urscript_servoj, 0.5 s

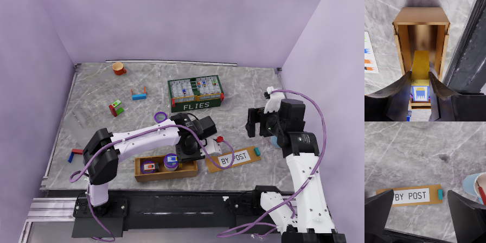R joints -2 50 56 -47 -9 -7, 251 -289 240, 75 14 -64, 18 -98 0, 84. L joints -63 108 92 -66 3 21, 162 -10 129, 1 -15 -99, -100 -9 1, 26. Camera -164 16 965, 51 -3 -86, -1 -100 2
servoj([-0.0430, 0.8737, 0.9829, -0.8226, -0.1649, -0.1279]) # right
rq_move(8) # right
servoj([-1.1060, 1.8803, 1.6028, -1.1601, 0.0560, 0.3608]) # left
rq_move(180) # left

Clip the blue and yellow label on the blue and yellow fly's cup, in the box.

servoj([-1.1012, 1.8633, 1.5144, -1.0882, 0.0519, 0.3746]) # left
rq_move(255) # left
